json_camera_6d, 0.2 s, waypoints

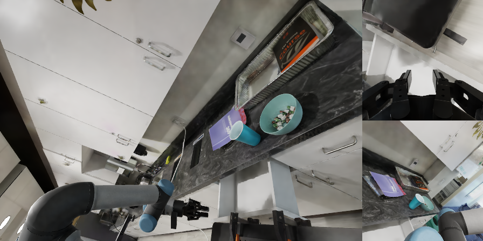R 117 450 860, 99 8 -11, -2 89 46, 36. Camera 733, -88 -42 -21
{"arm": {"position": [0.117, 0.450, 0.860], "rotation": [-0.130, 0.450, -0.884, -0.023, 0.890, 0.456], "gripper": 0.036}}

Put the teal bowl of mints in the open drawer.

{"arm": {"position": [0.134, 0.347, 0.820], "rotation": [-0.093, 0.651, -0.754, -0.226, 0.723, 0.652], "gripper": 0.041}}
